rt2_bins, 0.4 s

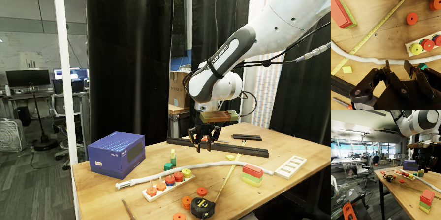R 549 -112 105, 1 2 -100, 46 89 2, 39. Camera 129 478 448, 72 -66 -24, -68 -73 -3

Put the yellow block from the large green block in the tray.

0 170 145 128 128 128 100 134
